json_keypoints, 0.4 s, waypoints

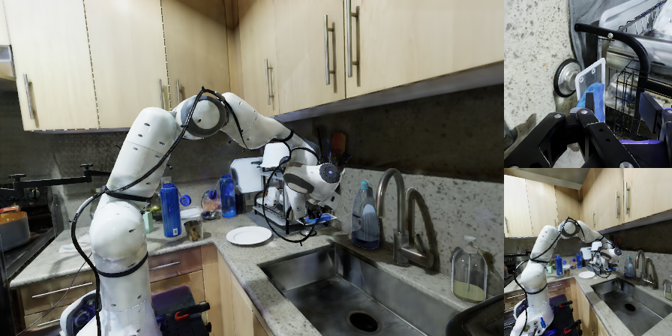R 704 155 320, 32 76 -57, 11 56 82, 45. Camera 36 -669 632, 45 89 -11, 89 -46 -6
{"arm": {"points": [664.8, 64.3, 387.8, 700.0, 137.0, 293.3, 707.1, 173.7, 346.7]}}

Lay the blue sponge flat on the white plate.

{"arm": {"points": [708.0, 41.2, 337.5, 750.2, 120.0, 251.0, 765.2, 147.6, 308.0]}}
